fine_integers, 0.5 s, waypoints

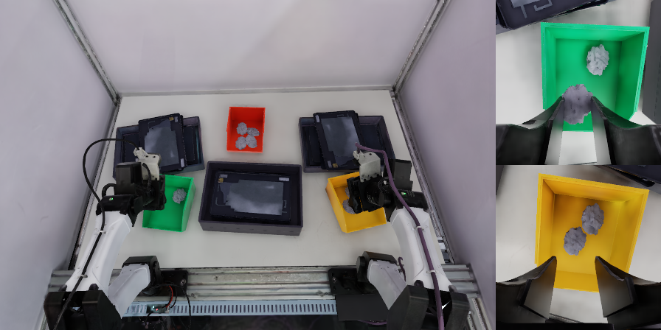R 218 -307 96, 57 21 -80, 35 -94 0, 51. L 233 302 96, 61 -7 -79, -11 -99 0, 33. Camera -174 -1 953, 52 3 -85, -1 -100 -3
21830,-30688,9608,-28311,-5076,-9520,5094,23314,30177,9612,29335,-1532,10032,3258

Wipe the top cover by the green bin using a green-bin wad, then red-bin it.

21844,-30684,9614,-28307,-5084,-9535,5216,35879,30000,17418,23369,-7573,14278,1170
